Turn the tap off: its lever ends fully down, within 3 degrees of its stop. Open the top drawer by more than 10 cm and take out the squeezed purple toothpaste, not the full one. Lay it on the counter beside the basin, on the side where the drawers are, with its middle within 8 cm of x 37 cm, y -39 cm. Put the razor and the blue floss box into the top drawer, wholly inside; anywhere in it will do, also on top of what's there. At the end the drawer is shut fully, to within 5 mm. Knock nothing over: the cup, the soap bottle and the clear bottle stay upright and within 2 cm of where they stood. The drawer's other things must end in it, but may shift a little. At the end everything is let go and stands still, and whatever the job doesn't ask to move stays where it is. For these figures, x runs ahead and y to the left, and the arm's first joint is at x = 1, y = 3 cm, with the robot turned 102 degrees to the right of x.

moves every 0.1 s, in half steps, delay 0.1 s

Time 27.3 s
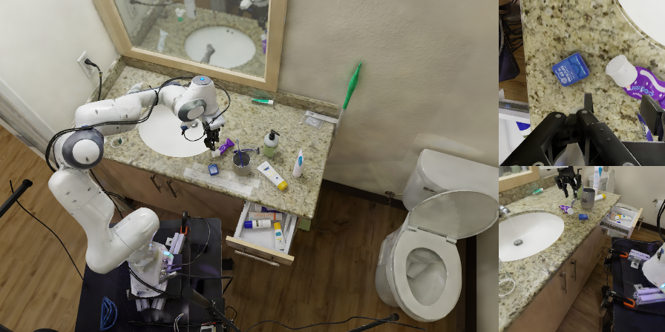C563 R459806432503598480530518594051e370704369

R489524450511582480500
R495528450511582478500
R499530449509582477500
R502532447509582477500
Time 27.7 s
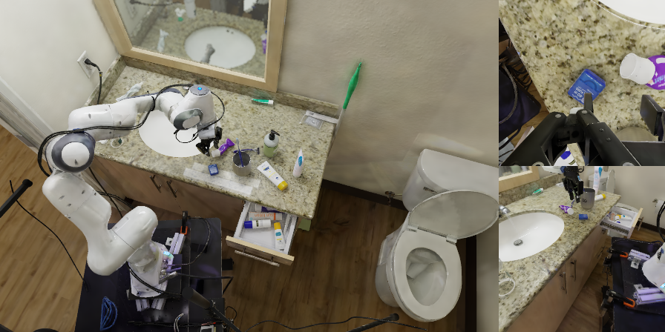C563 R456809426503599484566510574051e364705367

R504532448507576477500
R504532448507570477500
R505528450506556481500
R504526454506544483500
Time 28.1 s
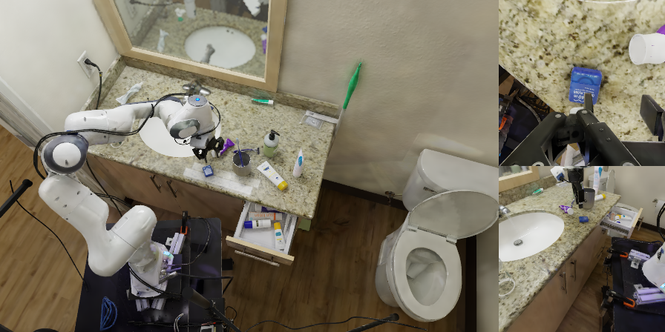C563 R455815419504599486589502545051e358708366

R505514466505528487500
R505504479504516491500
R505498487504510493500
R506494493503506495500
